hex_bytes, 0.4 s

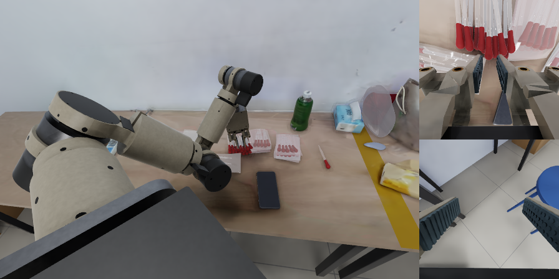R 610 720 -117, 53 74 41, 61 1 -80, 76. L 35 612 537, 9 100 0, 99 -9 8, 19. Base. Head 52 52. Camera 684, -11 72 68, 99 15 0

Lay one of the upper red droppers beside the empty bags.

8008008008008008000007FE7FA8F68007FC813BE7800800800800800
